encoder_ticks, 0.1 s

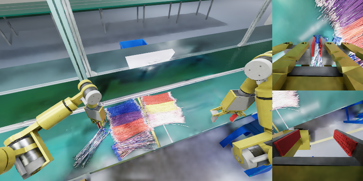R joints -57 84 -108 115 24 -143 -147, 413 -429 191, -1 0 -100, -1 -100 0, 83. L joints -123 -91 141 -81 -25 103 -35, 477 224 27, 0 0 -100, -31 -95 0, 10. Torso joints 214. Base. Camera 59 1 764, 71 0 -71, -1 -100 -1
1397,3009,816,3358,2321,418,377,83,649,1007,3658,1131,1762,3214,1653,10,214,0,0,2048

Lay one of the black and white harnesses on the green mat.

1397,3009,816,3358,2321,418,377,83,648,1007,3658,1127,1760,3221,1652,5,214,0,0,2048
